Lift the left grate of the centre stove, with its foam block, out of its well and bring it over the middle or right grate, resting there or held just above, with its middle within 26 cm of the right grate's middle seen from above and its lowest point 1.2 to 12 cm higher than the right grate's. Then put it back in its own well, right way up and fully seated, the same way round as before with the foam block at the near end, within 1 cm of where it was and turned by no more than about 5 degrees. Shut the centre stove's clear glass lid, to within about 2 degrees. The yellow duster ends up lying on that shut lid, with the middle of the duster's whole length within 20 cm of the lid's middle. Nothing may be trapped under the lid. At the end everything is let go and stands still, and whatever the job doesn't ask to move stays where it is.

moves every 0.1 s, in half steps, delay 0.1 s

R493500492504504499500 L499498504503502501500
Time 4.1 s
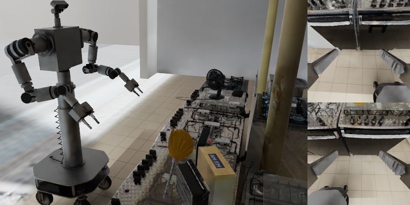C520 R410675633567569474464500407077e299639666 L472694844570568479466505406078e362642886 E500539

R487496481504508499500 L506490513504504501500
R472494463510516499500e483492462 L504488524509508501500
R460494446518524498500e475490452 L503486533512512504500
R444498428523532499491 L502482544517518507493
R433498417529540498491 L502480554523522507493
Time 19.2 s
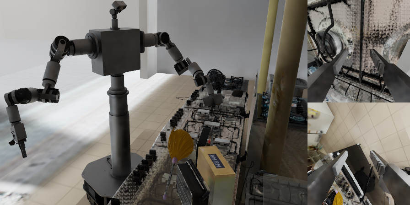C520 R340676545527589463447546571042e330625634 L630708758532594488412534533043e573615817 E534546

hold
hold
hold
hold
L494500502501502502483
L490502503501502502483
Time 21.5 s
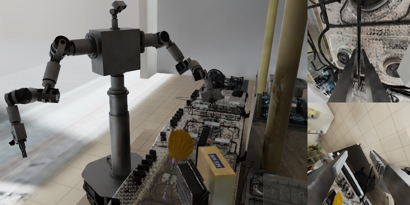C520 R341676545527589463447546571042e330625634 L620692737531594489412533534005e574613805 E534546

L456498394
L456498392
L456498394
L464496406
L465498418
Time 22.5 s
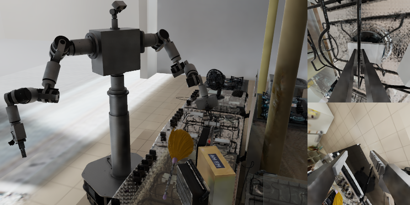C520 R340676545527589463447546571042e330625634 L605692698531594488412533535005e564611769 E534546

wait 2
L505500511
L509500524
L522500554
L532502578
L540502599
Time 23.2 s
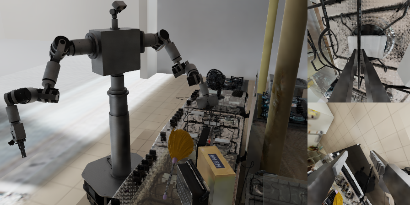C520 R340676545527589463447546572042e329625634 L608691705531594487413533535005e567613777 E534546

L544502610
L547502615
L548504617
L547504615
L544502612
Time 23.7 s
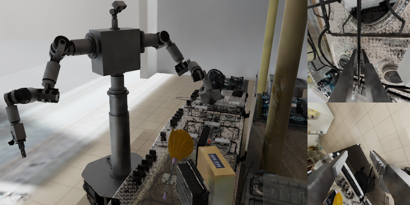C520 R340676545527589463447546572042e329625634 L620692735531594488412533535005e574615803 E534546

L540512599
L535524588
L521548556
L508572527
L502564508
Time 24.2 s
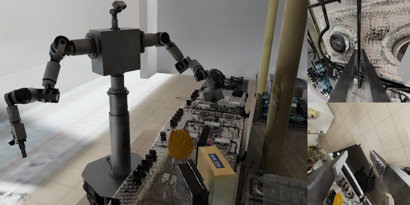C520 R341676545527589463447546571042e330625634 L628702758531594488412533534005e574613819 E534546

L500548500
L500532500
L500520500
L499510498
hold
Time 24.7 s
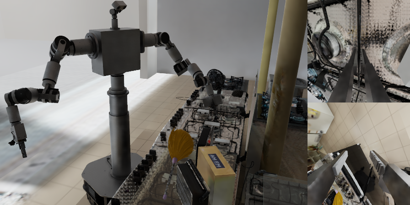C520 R341676545527589463447546571042e330625634 L628710757531594488412533534005e572617816 E534546

hold
hold
L500500500500500500532
L500500500500500500532
L500500500500500500516
hold
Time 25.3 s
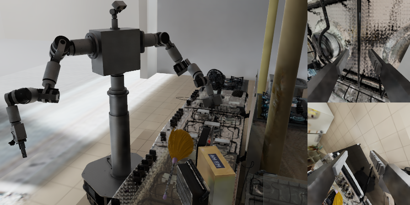C520 R341676545527589463447546571042e330625634 L628710757531594488412533534036e572617817 E534546

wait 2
L496488501
L490474503
L487448506
L483424505499500498500
L505404488496500493505
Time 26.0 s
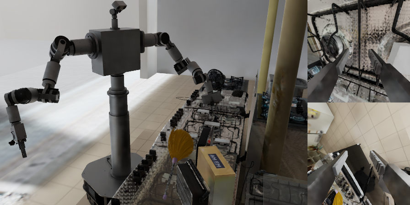C520 R340676545527589463447546571042e330625634 L625699757531594487412534534036e574613820 E534546

L527388471494502487505
L543382456491502484507
L551384447489502483506
L554382444489504483507
L554382444489504483506
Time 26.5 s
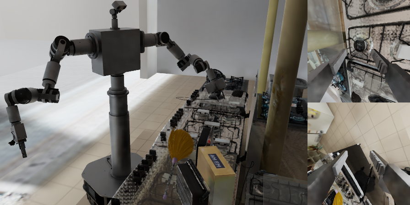C520 R341676545527589463447546571042e330625634 L637668745544587479419549533051e579605820 E534546

L554382444489502483507
L554382444489502483506
L556380444489504483507
L554380444489504483506
L554378442487502483508
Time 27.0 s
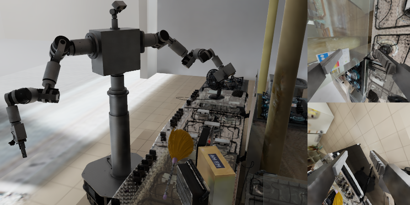C520 R341676545527589463447546571042e330625634 L652636730557576468429565529064e585596811 E534546

L552382443487502483506
L554392444489502483506
L553404445491502484505
L559448445493502490500
L567490445494502493500
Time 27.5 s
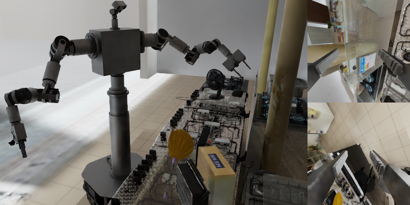C520 R341676545527589463447546571042e330625634 L666612717566565461439576524075e588587799 E534546

L561524451496502495500
L557546460
L541546469
L524536476
L516530485
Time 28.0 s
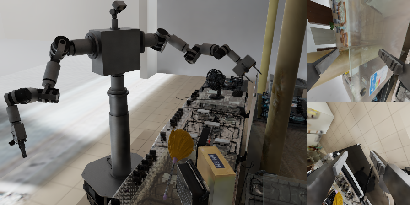C520 R340676545527589463447546571042e330625634 L681622706567562460442578523075e586582783 E534546

L511520488
L507512496
hold
hold
hold
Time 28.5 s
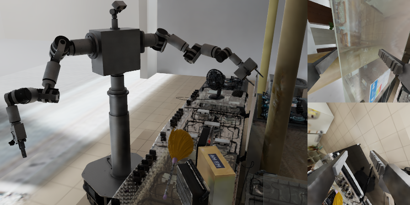C520 R340676545527589463447546571042e330625634 L683625705567562459442578523075e584582779 E534546

L489500505501498502500
L476500511
L461500516503498503489
L451502523508496506489
L439494527511494507483
L429494534512492511485
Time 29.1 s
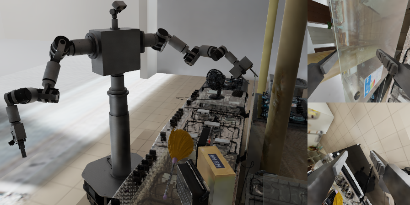C520 R340676545527589463447546571042e330625634 L671622708566566463439575524058e586587786 E534546

L418494539513492515477
L407498545516492520479
L500500500500500500500 B500500500
L500500500500500500505
L466508519507496508506
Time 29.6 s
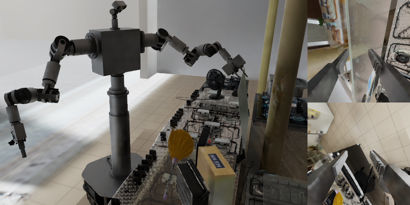C520 R340676545527589463447546571042e330625634 L659621713562573471432568526041e586588789 E534546

L486504508
hold
hold
hold
L490500507501498504500
L480500516504498505500
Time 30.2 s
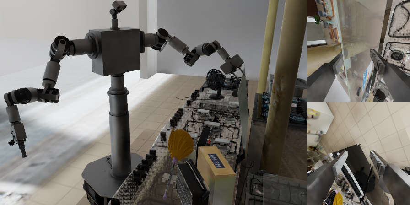C520 R340676545527589463447546571042e330625634 L657622714561575473430566527043e586589789 E534546

L451500525508496506500
L429500534512492507500
L413512538514490504488
L408526542517488501488
L407540545519490501491
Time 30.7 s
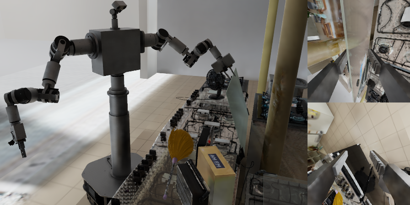C520 R340676545527589463447546572042e330625634 L639623723559580484425560528033e585592790 E534546

L408546542516490499493
L412552541516488497500
L414554540517488495500
L416562540517490495504e477540492
L417568537513490496500e474542497
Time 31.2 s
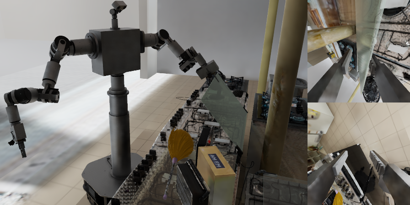C520 R340676545527589463447546572042e330625634 L615637734561579504424558529027e579604789 E534546

L420574534510494497506
L424578531508496498500
L429586529502502499506
L436588523496506501505
L441594520490508501506e443578555
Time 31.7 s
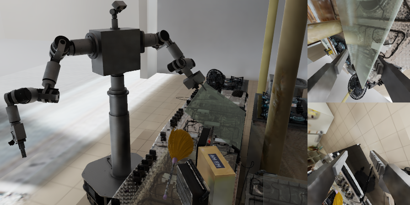C520 R340676545527589463447546572042e330625634 L594658742563577510424558530040e573614792 E534546

L447596518487510500505e437578567
L453592516484510501500
L461584510482514501500
L471574507485514500506e458532571
L473570506485512500505e449532567
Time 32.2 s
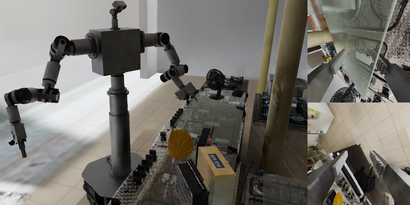C520 R340676545527589463447546571042e330625634 L580684746562578490427562529052e561628811 E534546

L477562507488508501500
L484550503490508501500
L490536501492508500500e465516537
L494528502496506499500e455520532
L494524502496502499504
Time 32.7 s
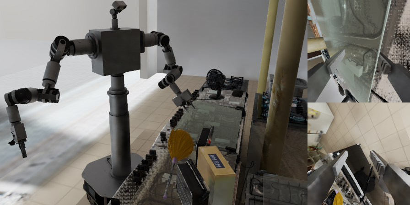C520 R341676545527589463447546571042e330625634 L576697747560577478428564528053e552632823 E534546

L494522500
L498522501498500499500e462516513
L498522501e453518516
L496520501
L499516498
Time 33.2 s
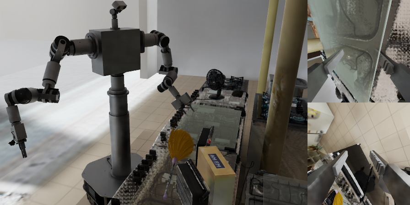C520 R341676545527589463447546571042e330625634 L575703747561576477429565527058e544635826 E534546

L490498503e472510510
L481480508e463510517
L467462514
L457448517
L464436506
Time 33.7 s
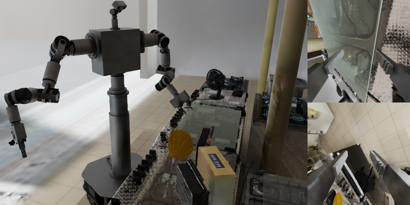C520 R340676545527589463447546571042e330625634 L569696749561576476429566527057e537637828 E534546

L474424497e453514495
L488442493e450516494
L494464493
L497482497
L499496498
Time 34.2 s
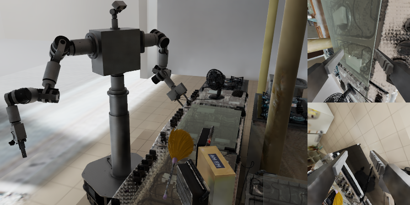C520 R340676545527589463447546571042e330625634 L565683748561576477429565527057e530640828 E534546

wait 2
B500502506
B501504512
B501506517
B501507519
B501508521
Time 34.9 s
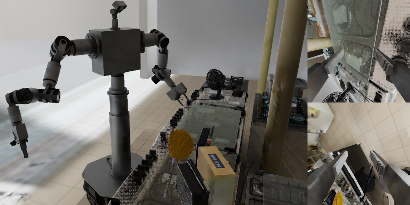C520 R345676543528589464445546570042e333625632 L566683751561576478429565525057e529640829 E534546

B501508521
B501508521
B502508521
B502509522
B502509522
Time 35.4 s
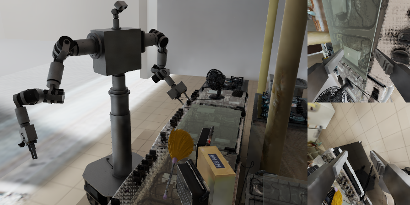C520 R356676541529589465442546568042e340625629 L567683758562576480428565522057e527640835 E534546

B501509522
B501508522
B501508521
B502508521
B502509521
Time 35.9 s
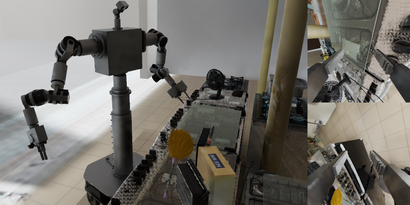C520 R368676539531589467439546565042e348625626 L568683767563576484427565518057e524640841 E534546

B502509521
B502509522
B502508522
B502508522
B501508522
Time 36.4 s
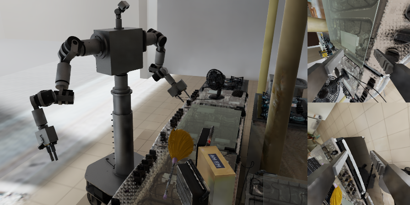C520 R382676537533589469435546561042e357625623 L569683776564576487426565514057e521640847 E534546

B501508521
B501509521
B502509521
B502509522
B502508522
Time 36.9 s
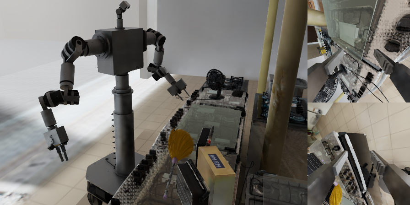C520 R395676536535589470432546558042e365625621 L569683784565576490425565510057e518640853 E534546

B502508522
B502508522
B502508521
B502509521
B502509521
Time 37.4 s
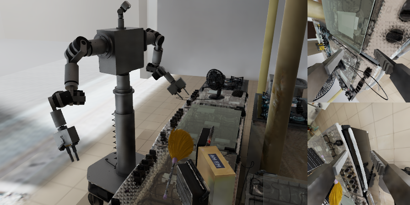C520 R408676536536589472429546554042e374625619 L569683792565576494425565507057e514640859 E534546

B502509522
B502508522
B502508522
B502508522
B502508521
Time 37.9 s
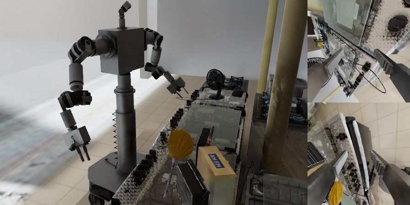C520 R419676536537589474427546551042e381625618 L569683800565576497424565503057e511640864 E534546

B502508521
B502508521
B502508521
B502508521
B502508522
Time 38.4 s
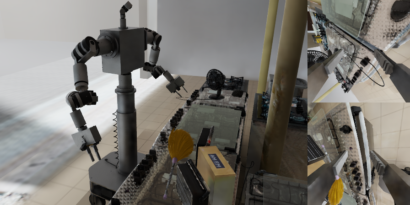C520 R433676537539589476424546547042e391625617 L568683809565576500424565499057e506640869 E534546

B502509522
B502509522
B502509522
B502508521
B502508521
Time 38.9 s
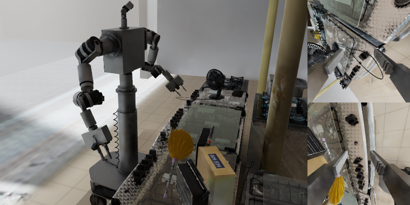C520 R445676539540589478422546543042e398625616 L566683816565576503424565495057e502640874 E534546

B502508521
B502508522
B502508522
B502508522
B502508521
